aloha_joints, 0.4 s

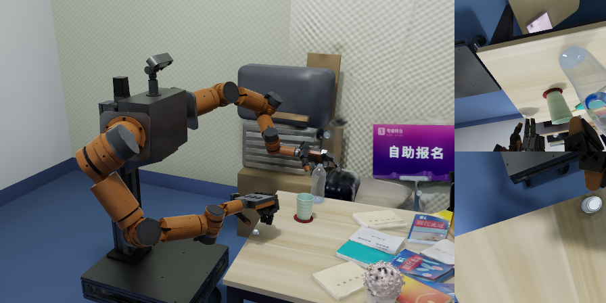R joints 125 -87 50 58 -49 11 -119, 564 -76 54, -1 0 -100, -86 -51 1, 61, tips -95 -72 150, -109 -132 152, -87 -152 151, -37 -90 43, -19 -109 34. L joints -111 -31 -41 103 45 -55 20, 739 371 145, 4 -86 -51, 85 30 -44, 130, tips -93 55 162, -164 192 134, -140 214 131, -36 90 43, -19 109 35. Torso joints 482. Base. Head 0 49. Camera 1019 -1555 947, -35 87 -34, 93 37 0
[-1.946, -0.537, -0.716, 1.797, 0.787, -0.964, 0.348, 0.86, -0.093, 0.055, 0.162, -0.164, 0.192, 0.134, -0.140, 0.214, 0.131, -0.036, 0.090, 0.043, -0.019, 0.109, 0.035, 2.177, -1.517, 0.872, 1.018, -0.853, 0.195, -2.069, 0.41, -0.095, -0.072, 0.150, -0.109, -0.132, 0.152, -0.087, -0.152, 0.151, -0.037, -0.090, 0.043, -0.019, -0.109, 0.034, 0.482, 0.000, 0.000, 0.000, 0.000, 0.850]

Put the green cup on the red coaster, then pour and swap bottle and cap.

[-1.926, -0.450, -0.711, 1.836, 0.776, -0.966, 0.299, 0.85, -0.093, 0.055, 0.162, -0.163, 0.191, 0.135, -0.139, 0.214, 0.132, -0.037, 0.090, 0.043, -0.019, 0.109, 0.034, 2.229, -1.271, 0.694, 1.264, -0.840, 0.072, -1.819, 0.57, -0.095, -0.067, 0.155, -0.128, -0.154, 0.152, -0.105, -0.176, 0.150, -0.037, -0.090, 0.043, -0.019, -0.109, 0.034, 0.482, 0.000, 0.000, 0.006, 0.000, 0.849]
